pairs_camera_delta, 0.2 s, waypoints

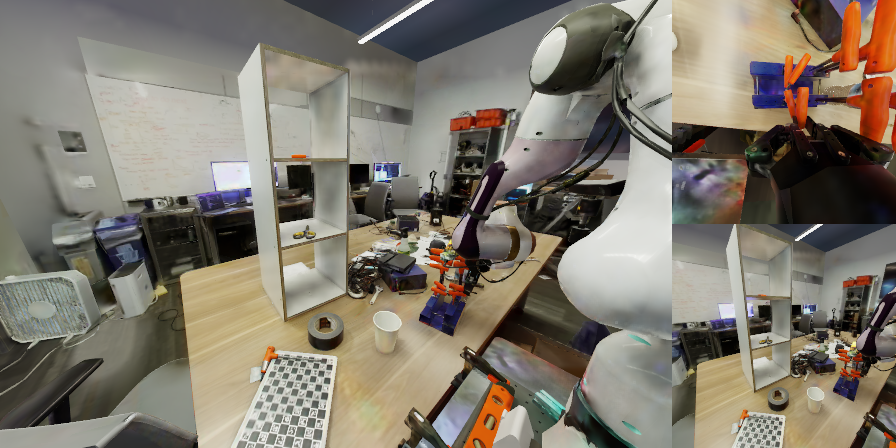R 478 238 767, 4 86 50, 64 -40 65, 16. Camera 602, -1 -96 -28

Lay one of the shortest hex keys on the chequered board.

position x=-1 y=-33 z=-15 rotation rx=-0.4 ry=-0.1 rz=+0.4 grip=-16
